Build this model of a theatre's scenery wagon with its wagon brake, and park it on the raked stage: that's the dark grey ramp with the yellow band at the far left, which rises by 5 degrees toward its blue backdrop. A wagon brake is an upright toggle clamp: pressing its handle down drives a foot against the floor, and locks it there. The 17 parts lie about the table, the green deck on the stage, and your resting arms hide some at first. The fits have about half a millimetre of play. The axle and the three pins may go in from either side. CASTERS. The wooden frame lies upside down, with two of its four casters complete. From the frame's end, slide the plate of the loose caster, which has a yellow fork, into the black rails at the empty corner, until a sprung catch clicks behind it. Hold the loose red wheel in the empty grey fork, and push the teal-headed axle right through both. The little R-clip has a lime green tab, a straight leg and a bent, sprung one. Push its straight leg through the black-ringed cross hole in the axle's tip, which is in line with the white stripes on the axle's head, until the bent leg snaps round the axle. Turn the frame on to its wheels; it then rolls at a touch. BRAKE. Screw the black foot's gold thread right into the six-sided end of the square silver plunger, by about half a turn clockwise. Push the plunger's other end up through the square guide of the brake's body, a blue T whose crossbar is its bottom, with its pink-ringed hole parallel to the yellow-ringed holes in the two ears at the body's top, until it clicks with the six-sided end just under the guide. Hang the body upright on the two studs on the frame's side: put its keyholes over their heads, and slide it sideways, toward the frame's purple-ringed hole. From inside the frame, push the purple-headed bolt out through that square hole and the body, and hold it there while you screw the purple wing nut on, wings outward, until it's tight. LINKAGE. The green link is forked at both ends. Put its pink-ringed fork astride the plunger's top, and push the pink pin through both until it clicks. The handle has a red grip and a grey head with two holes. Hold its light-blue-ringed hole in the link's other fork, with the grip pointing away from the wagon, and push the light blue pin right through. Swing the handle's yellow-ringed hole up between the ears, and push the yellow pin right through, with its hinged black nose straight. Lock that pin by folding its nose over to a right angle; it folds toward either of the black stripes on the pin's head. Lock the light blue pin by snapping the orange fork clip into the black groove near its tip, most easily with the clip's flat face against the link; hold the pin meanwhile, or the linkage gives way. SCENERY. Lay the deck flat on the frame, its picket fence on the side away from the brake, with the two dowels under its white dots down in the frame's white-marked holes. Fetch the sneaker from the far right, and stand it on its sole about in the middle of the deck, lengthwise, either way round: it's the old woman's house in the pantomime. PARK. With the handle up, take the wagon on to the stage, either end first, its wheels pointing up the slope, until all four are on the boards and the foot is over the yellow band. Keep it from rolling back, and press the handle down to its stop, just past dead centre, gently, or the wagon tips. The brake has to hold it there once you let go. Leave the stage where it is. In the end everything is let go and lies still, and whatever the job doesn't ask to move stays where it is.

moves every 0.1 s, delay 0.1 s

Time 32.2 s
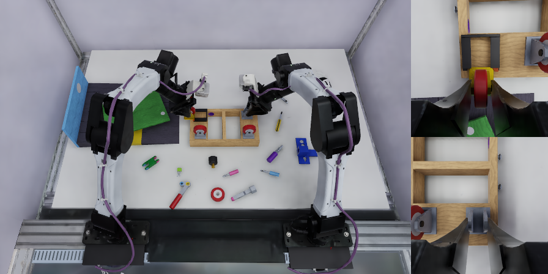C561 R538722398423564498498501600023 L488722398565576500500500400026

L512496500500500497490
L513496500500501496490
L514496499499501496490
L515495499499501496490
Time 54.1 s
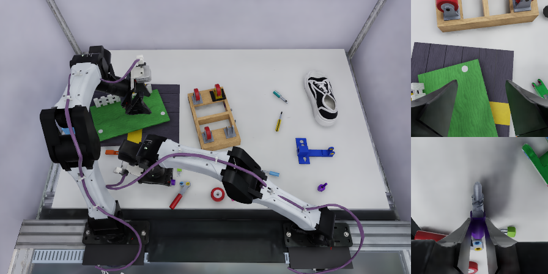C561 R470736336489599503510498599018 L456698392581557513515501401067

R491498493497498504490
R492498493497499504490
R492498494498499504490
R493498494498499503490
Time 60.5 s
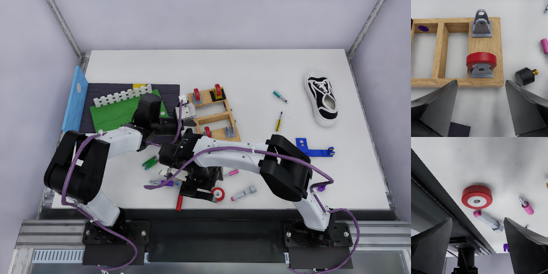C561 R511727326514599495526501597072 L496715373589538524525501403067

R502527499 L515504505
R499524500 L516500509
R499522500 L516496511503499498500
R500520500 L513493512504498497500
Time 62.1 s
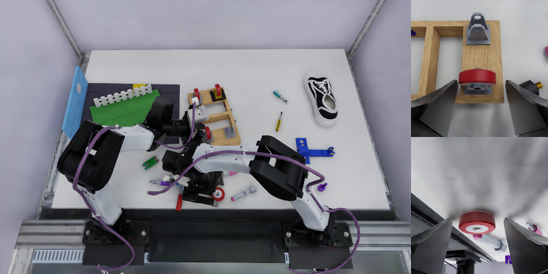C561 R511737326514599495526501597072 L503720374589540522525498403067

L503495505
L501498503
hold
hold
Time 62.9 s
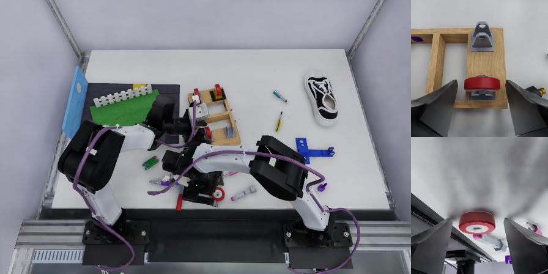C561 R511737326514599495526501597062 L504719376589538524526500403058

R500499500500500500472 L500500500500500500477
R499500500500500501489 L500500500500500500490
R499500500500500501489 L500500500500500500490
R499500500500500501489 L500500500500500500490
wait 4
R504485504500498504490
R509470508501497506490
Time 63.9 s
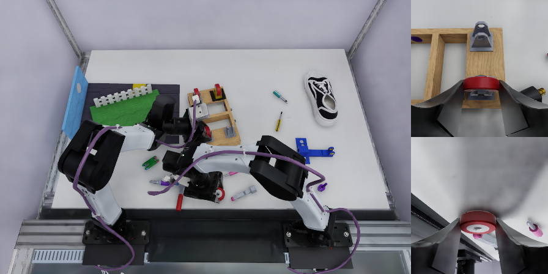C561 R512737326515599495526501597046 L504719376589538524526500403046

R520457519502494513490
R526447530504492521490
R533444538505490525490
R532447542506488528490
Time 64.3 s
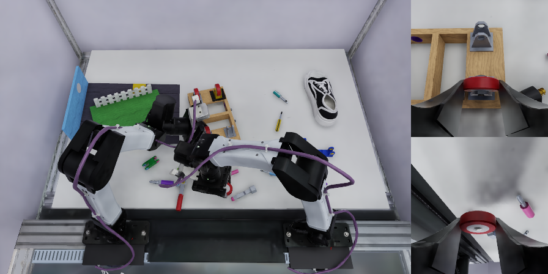C561 R519727329505600496524503597046 L504719376589538524526500403046

R527452541507485528490
R525457538506483527490
R520461537506483527490
R515464535506482528490
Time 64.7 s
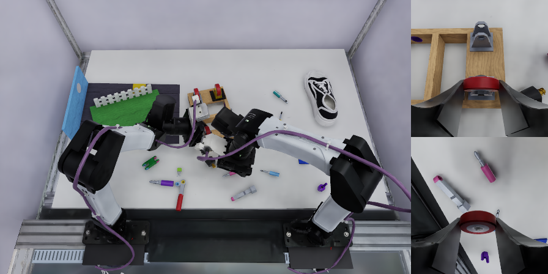C561 R532713341480598500518504598046 L504719376589538524526500403046

R507470533505482529490
R501474530505482530490
R491480529504483531490
R484482529504484532490
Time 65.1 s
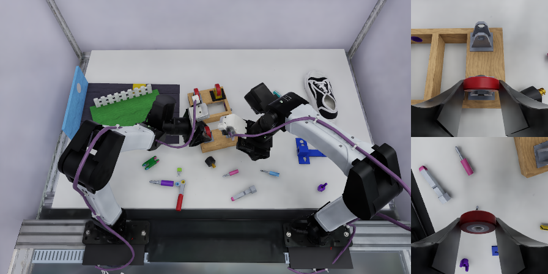C561 R539706352456590498508506599046 L504719376589538524526500403046

R477485529504484533490
R473489530503485534490
R471490532504486534490
R470487534505487535490
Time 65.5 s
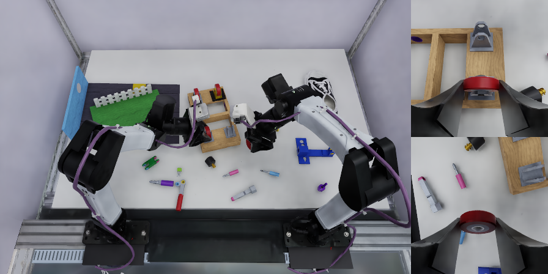C561 R536708358435576490498511599046 L504719376589538524526500403046

R471483536506488536490
R471480537506488536490
R472478539507489537490
R473476538507489537490
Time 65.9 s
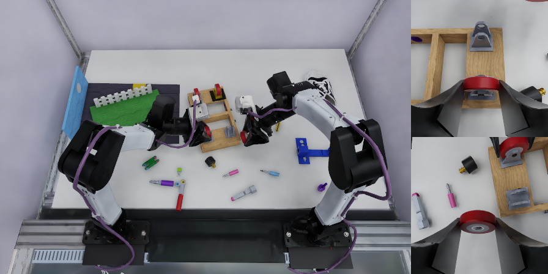C561 R532710365421559484489513599046 L504719376589538524526500403046

R475477535507490537490
R478476532506491535490
R483476525506493529490
R486479519505495524490
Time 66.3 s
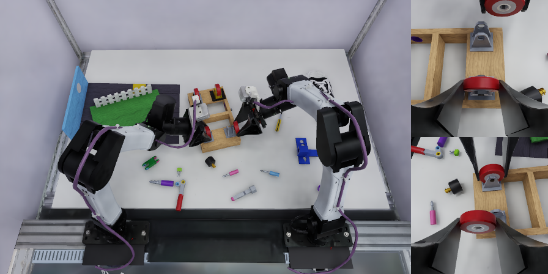C561 R526711374410536478479508597046 L504719376589538524526500403046

R490482514504497520490
R492485513503498518490
R494486513503499515490
R496488511503499512490
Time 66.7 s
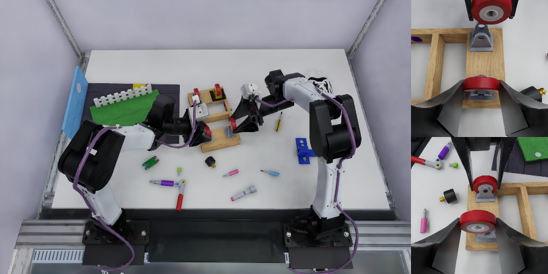C561 R523711377407524474474504597046 L504719376589538524526500403046

R497489509503500510490
R497490509503501509490
R498492509502501508490
R498492509502501507490
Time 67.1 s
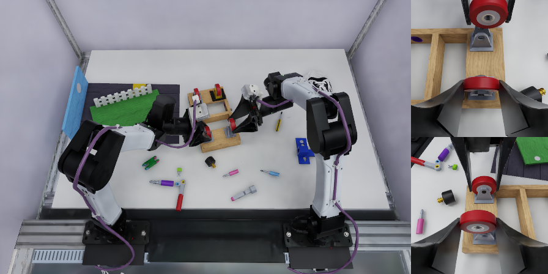C561 R523712378406521473473502596045 L504719376589538524526500403046

R498492508501501507490
R499490508501501507490
R499489508502501506490
R499489508502502506490
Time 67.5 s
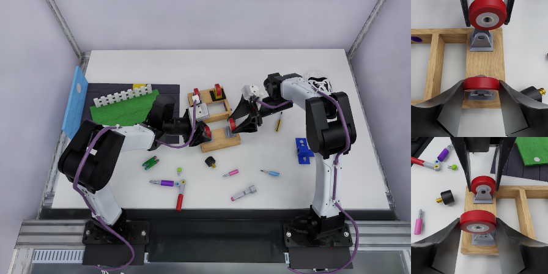C561 R522713377406520472472502596045 L504719376589538524526500403046

R499489509502502505490
R499490508502502505490
R499491506501501504490
R499492504501500503490
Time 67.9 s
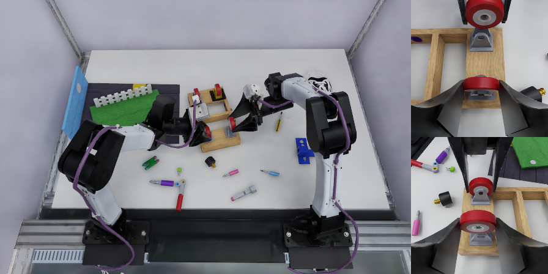C561 R523712379405517474474500596045 L504719376589538524526500403046

R498495502
R499499499
R501504497
R501504497
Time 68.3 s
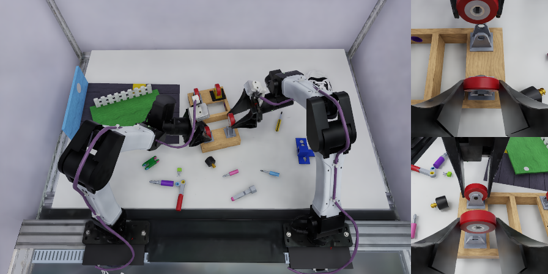C561 R522709380405515474474498596045 L504719376589538524526500403046

R501504497
R500502498
hold
hold
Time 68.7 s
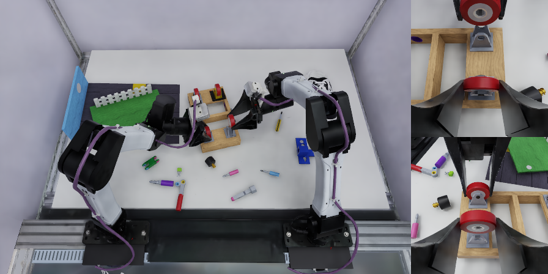C561 R522710380405515474473499596045 L504719376589538524526500403046

R500502500
R499503499
R499505499500500500490
R498506499
R498506498
R498506498
R499504498
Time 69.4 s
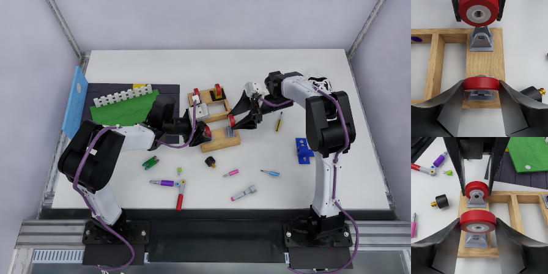C561 R522711380405515474474498596045 L504719376589538524526500403046

R499503497
R499503497
R499503497
R499503497
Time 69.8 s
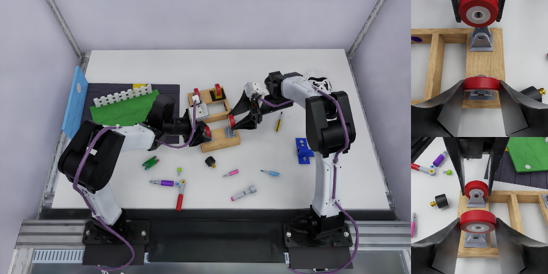C561 R522711380405515474474498596045 L504719376589538524526500403046

R499502498
R499501499
hold
hold
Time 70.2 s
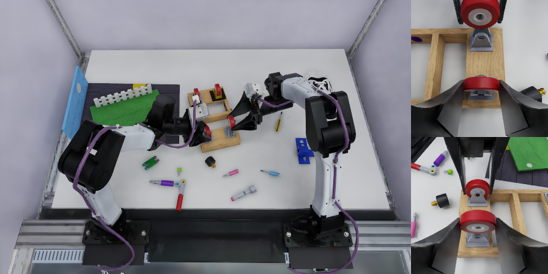C561 R522712380405515474474499597045 L505719376589538524526500403046

R499500499499499500490
R499501498
R499501498
hold
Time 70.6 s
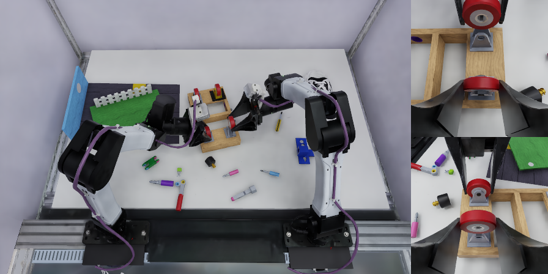C561 R522712379405515474474501597045 L504719376589538524526500403046

R498498501
R498498501
R498498501
R498498501
R498498501
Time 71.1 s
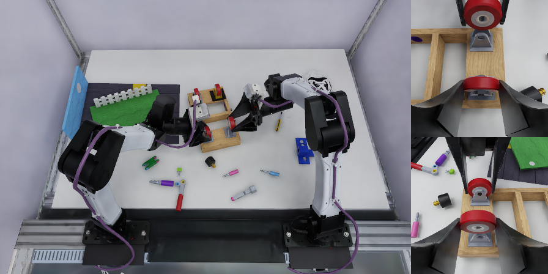C561 R522713379405515474474501596045 L505719376589538524526500403046

R498498502
R498498502
R499498501
hold
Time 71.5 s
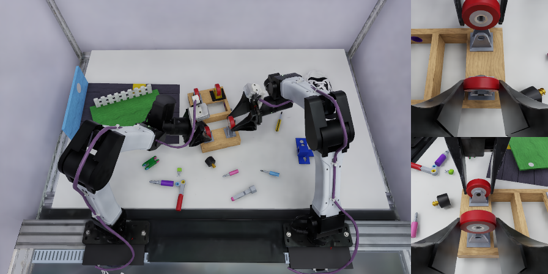C561 R522712379405515474473500596045 L505719376589538524526500403046

hold
hold
hold
R500502500
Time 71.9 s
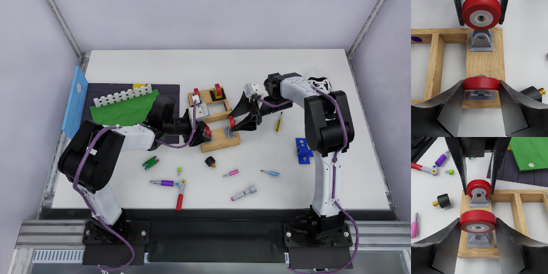C561 R522712379405515473473500596045 L505719376589538524526500403046

R499504500
R499505500
R499507501
R499509500
R499511500
R500513499
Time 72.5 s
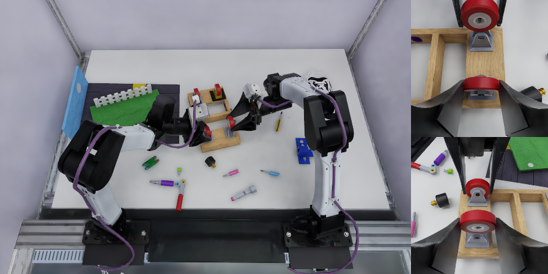C561 R522713380405515473473499596045 L505719376589538524526500403046

R500515498
R501516497
R501517496
R501515495
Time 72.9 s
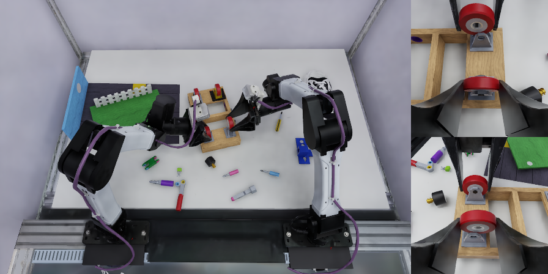C561 R521715381405515474473498596045 L505719376589538524526500403046

R501515495
R501515495
R501513495
R501513495
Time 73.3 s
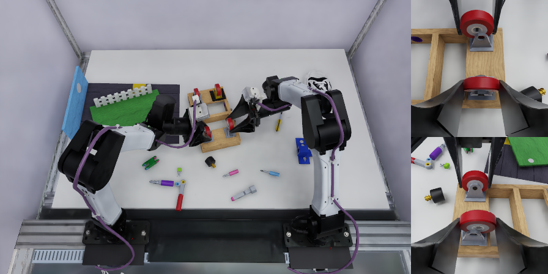C561 R521718381405515474473497596045 L505719376589538524526500403046

R501512495
R501511495
R501510495
R501509494
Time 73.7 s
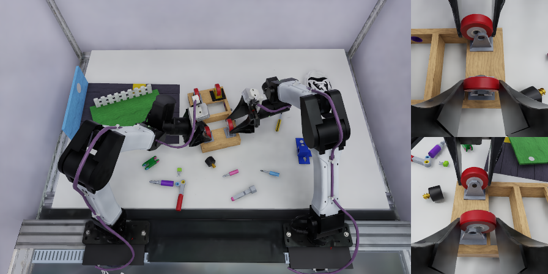C561 R521719381405515474473497596045 L505719376589538524526500403046

R501508494
R501507494497500499490
R501507494497500499490
R501506495
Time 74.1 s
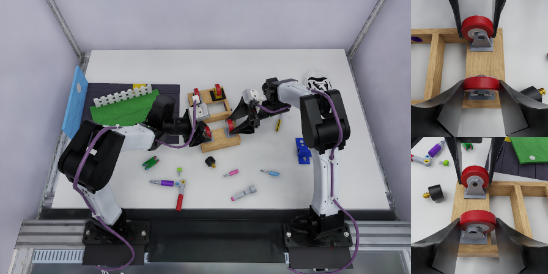C561 R521720381405515474473497596045 L505719376589538524526500403046

R501504496
R501503497
hold
hold
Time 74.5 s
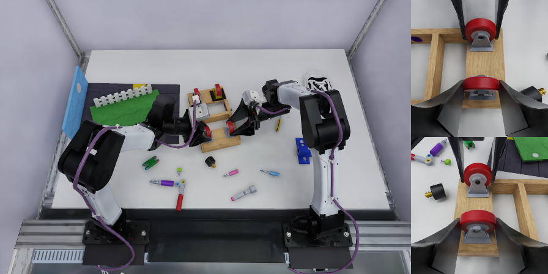C561 R522721380405515473473499596045 L505719376589538524526500403046

hold
hold
R500500500500500500514
R500500500500500500513
R500500500500500500512
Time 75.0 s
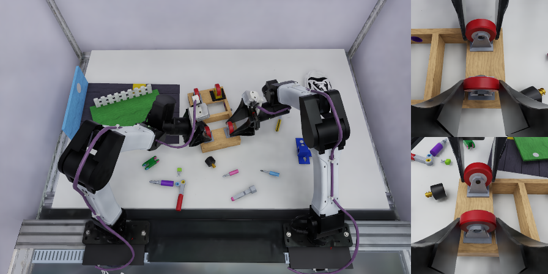C561 R522721379405515473473499596051 L505719376589538524526500403046

hold
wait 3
R502499500
R503499501
R513495504
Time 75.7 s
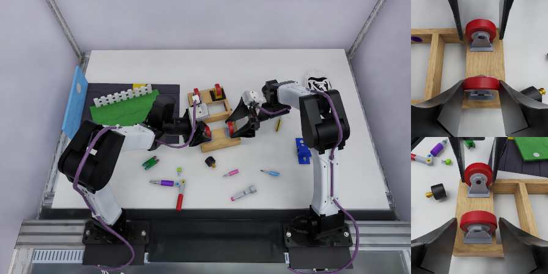C561 R522721379405515473473501596058 L505719376589538524526500403046

R522490508
R531486516502503497489
R541484520501506494489
R540488523499511488492
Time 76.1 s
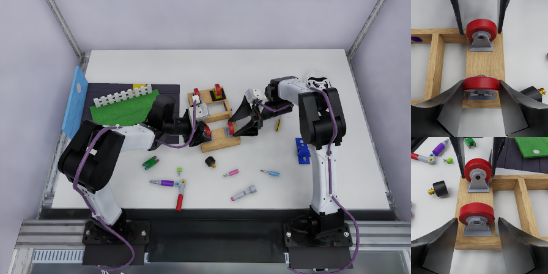C561 R526721381405514474474503596052 L505719376589538524526500403046

R535494528499513483500
R530497531499515479494
R529496536501517477494
R531498542501519476495
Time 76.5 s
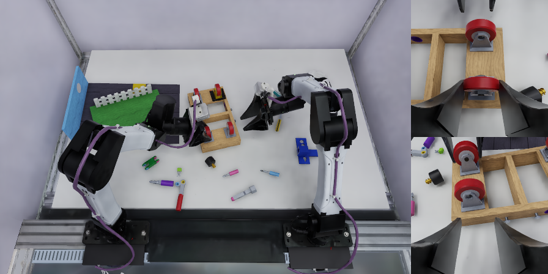C561 R534720386405524483485513598044 L505719376589538524526500403046

R533501544500521475500
R535503545499522475500
R535501545499522475500
R536496547501522475500
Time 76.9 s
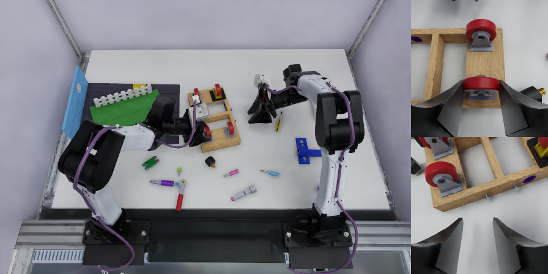C561 R541724393411545495506523597042 L505719376589538524526500403046

R537491551503523475500
R538491551503523475500
R539494549502523475500
R540497549501523475500
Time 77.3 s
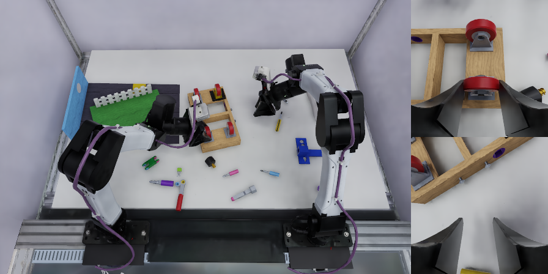C561 R547723402420560506524522595042 L505719376589538524526500403046

R541501547499524475500
R542506542497524474500
R543505540496524474500
R541502537497523475500
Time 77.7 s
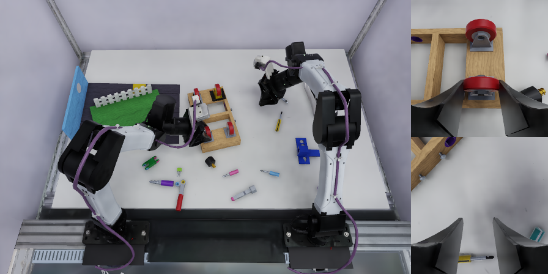C561 R555725414439577517547518587042 L505719376589538524526500403046

R537500533498520477500
R533499527499518480500
R527497520500513485500
R524496517501512487500
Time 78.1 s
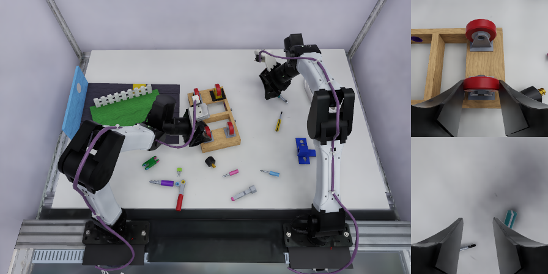C561 R561726420453586521560513579042 L505719376589538524526500403046

R521494517502510488500
R520492519503509488500
R519492520504509489500
R518493519503508489500
